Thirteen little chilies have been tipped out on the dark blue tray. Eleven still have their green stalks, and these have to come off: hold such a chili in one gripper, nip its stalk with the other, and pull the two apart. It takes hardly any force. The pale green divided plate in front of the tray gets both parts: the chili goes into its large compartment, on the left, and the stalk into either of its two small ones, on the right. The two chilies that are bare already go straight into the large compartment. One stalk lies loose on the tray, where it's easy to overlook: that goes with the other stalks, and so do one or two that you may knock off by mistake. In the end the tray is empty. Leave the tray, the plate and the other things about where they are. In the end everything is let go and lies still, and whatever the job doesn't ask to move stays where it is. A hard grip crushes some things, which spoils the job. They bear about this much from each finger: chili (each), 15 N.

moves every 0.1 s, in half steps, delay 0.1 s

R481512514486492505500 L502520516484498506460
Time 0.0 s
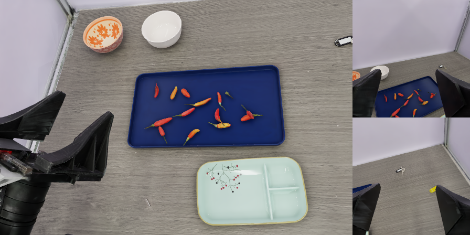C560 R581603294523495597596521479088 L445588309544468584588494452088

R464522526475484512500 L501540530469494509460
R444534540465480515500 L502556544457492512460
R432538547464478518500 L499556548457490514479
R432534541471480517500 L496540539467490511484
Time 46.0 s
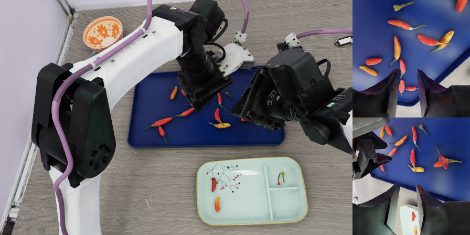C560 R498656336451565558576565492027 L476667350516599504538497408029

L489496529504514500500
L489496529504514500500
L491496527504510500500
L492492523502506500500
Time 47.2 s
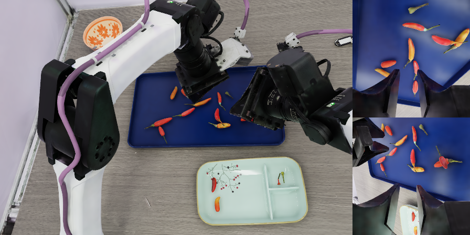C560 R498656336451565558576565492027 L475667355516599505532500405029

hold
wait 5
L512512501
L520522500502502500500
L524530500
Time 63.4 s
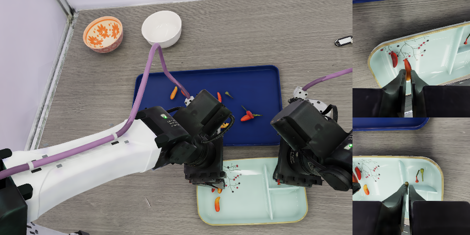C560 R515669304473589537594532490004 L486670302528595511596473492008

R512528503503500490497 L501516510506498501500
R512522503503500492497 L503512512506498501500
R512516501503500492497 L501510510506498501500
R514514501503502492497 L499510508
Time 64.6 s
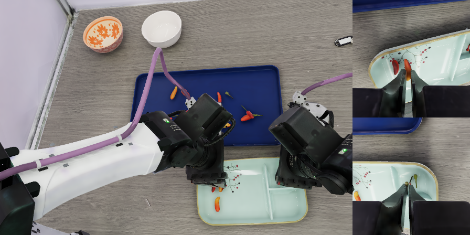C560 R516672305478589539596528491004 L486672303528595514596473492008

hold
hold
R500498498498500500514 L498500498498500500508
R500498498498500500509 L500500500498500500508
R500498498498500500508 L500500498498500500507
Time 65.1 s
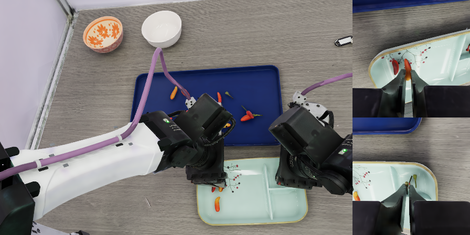C560 R516673305478589539596528491009 L486672303528595514596473492011

L500498500
R496474502 L498474502
R494450505 L497448506
R483420528506502516500 L492428519502514504500
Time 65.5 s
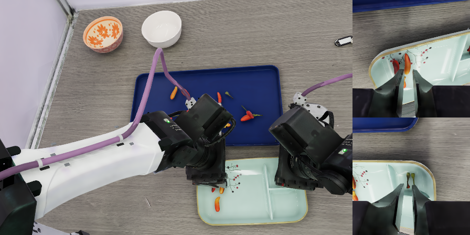C560 R517672304479591537596526490013 L485673303526596513596475492015

R469396549515506529500 L493410535506530503500
R458406568520506536500 L485422554508540503514
R454426583520508538500 L471450557509544507514
R450448581517506534500 L464476546505542510510
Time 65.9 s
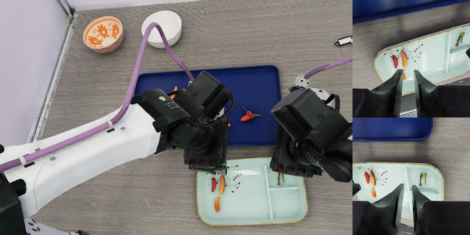C560 R514662311472586543593536490013 L485662311527595515595476480028

R442456590518506536515 L464492542501544512500
R435458597520506538515 L466492547503544512500
R437454595520506540511 L475486551505542508500
R435456601522508542500 L473484555507542505500
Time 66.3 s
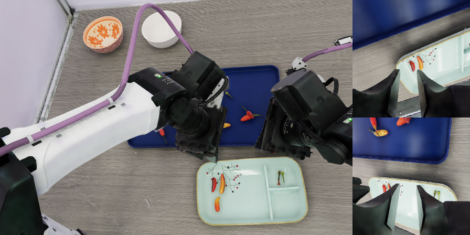C560 R508661321464580547588546489027 L480663317523597511592483464028

R432460605524508544500 L473486555505544506500
R435462601524508542500 L475486553505542506500
R449462577520506536500 L472488561505546508500
R463454554517504529500 L468488565507552507500
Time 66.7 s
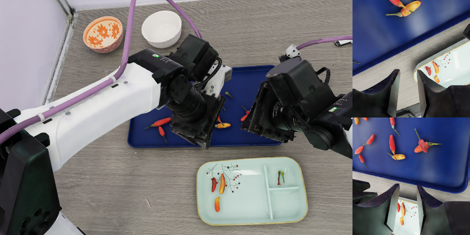C560 R502662331457573553582556489027 L477663325521597509585487448028

R472448541514502523500 L463486574507556509500
R477452532514502519500 L459488578507558509500
R479458530512502517500 L469486553505544506500
R483462528510502515500 L470492547505542506500
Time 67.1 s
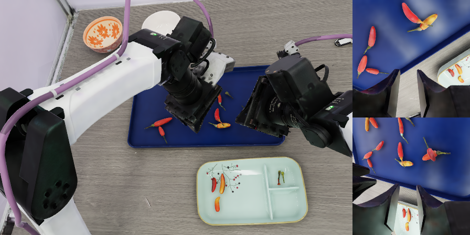C560 R501660333455570555580559490027 L472664337518598509571493430028

R484466524509502513500 L472494541503540506500
R490474517507500509500 L474496547505540506500
R495488507503500506500 L480494538504530504500
L481496528502526504500
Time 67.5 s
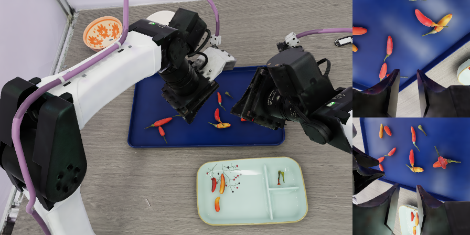C560 R499656336451565558576564492027 L469665342517598507560496420028

L484496526502522504500
L485496530504520504500
L483498528504518504500
L482498526504516504500
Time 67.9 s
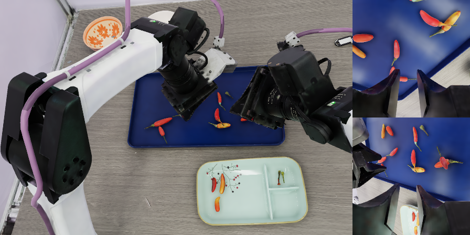C560 R498656336450565558576565492027 L468667344515599506552497415028

L487496527504516502500
L487496531504516502500
L489494529504512500500
L490490525504510500500
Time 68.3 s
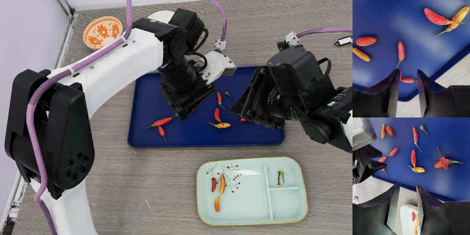C560 R498656336450565558576565492027 L467669345514599505547498412028

L492488519504506500500
L496486517504504500500
L496486517
L496486517
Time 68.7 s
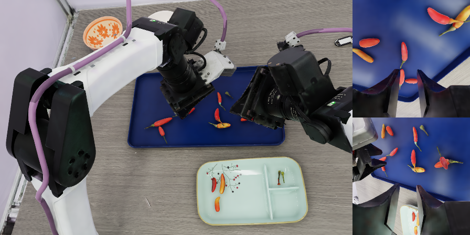C560 R498656336450565558576565492027 L466669347514599505545499411028

L495488513
L494494505
L496498498
L498500496
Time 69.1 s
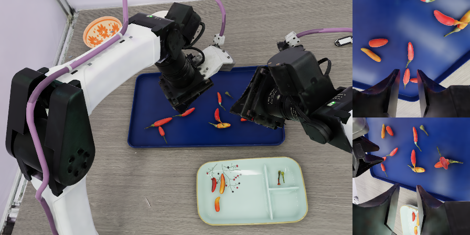C560 R498656336450565558576565492027 L466667349515599507545500410028

hold
hold
hold
hold
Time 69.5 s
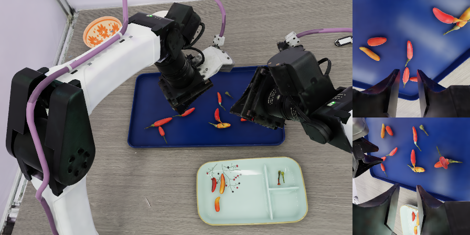C560 R499656336451565558576565492027 L466667348514599506544499410028

hold
L508514503
L517524504
L521530506
L523526510
L521520510506498495500
L521516510508498495500
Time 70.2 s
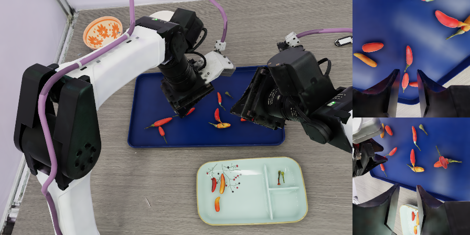C560 R499656336451565558576565492027 L466672348513599504544498410029

L519518508506498495500
L516524502
L514528497
L511530493
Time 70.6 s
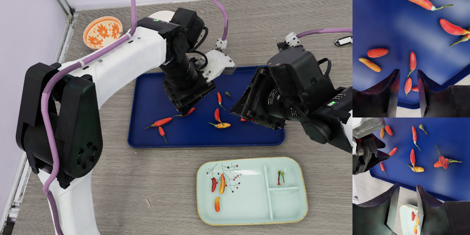C560 R499656336451565558576565492027 L467673351514599506545499410029

L509524491
L509520489
L509516489
L509516489
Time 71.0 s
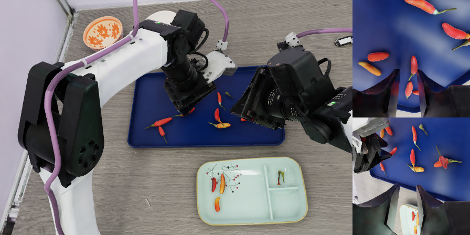C560 R499656336451565558576565492027 L467674351514599507545500410029

L509516489
L509514489
L507508493
L506502497
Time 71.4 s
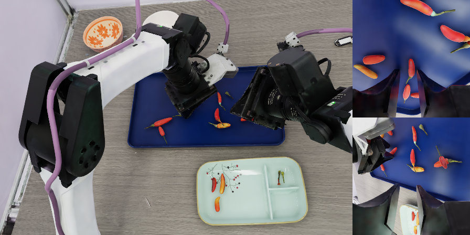C560 R499656336451565558576565492027 L468676349514599506545499411029

hold
hold
hold
hold
L500502500500500500479
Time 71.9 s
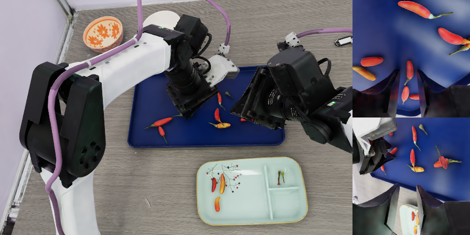C560 R499656336451565558576565492027 L468676349514599506545499411029

L500506500500500500479
L500506500500500500485
L500506500
L500506498
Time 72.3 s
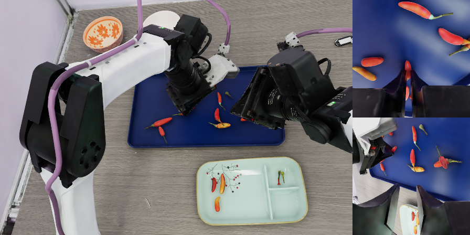C560 R499656336451565558576565492027 L468676350515599507545499411007

L500504498
L502488498
L504470498
L506456497493488493500
L508442499488476485500
L514434503484466477500
L516432500481460474500
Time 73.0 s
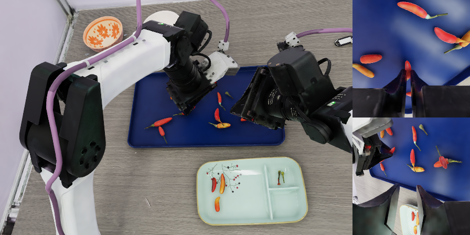C560 R499656336451565558576565492027 L470673349518598504551495414007

L518440496477456472500
L523448492475454472500
L533456489473454472500
L539464488473454470500
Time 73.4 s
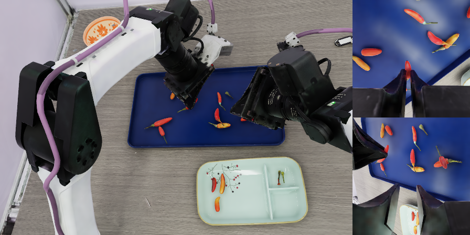C560 R499656336451565558576565492027 L473667349529596501566481427007

L543472490473454470500
L543478492475454470500
L544480498475454470500
L546484502477452468500
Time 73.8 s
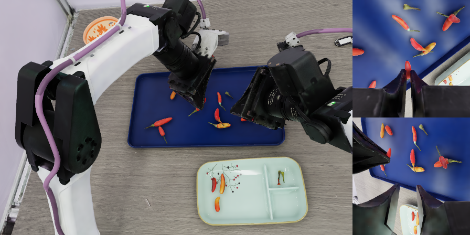C560 R499656336451565558576565492027 L480664347540592497576465445007

L546488500477452468500
L544492498477452468500
L544486502481454470500
L541476510487460471500
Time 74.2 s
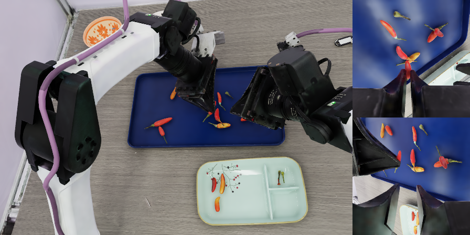C560 R499656336451565558576565492027 L485668344550586495581451468007

L538468514491464473500
L530460517500476476500
L526458516502478478500
L526456516502480480500
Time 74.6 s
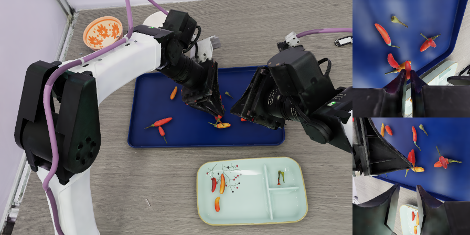C560 R499656336451565558576565492027 L489670344556583496581444484007

L525458514502480480500
L527458511500480478500
L523460510502484480500
L519458510504490483500
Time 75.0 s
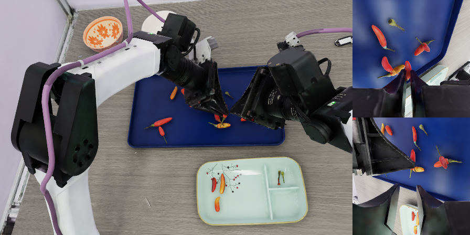C560 R499656336451565558576565492027 L491670344560580499580440493007

L515456515509494487500
L511456513511498489500
L509458511511500489500
L507458509509500489500
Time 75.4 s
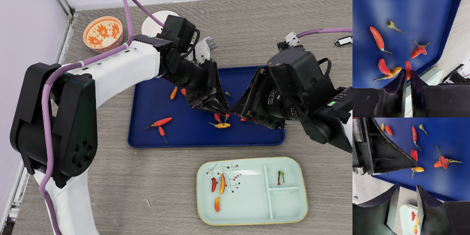C560 R499656336451565558576565492027 L492669344562578501578438497007

L507462507509500491500
L505476506506500495500
L500492502
L498506500
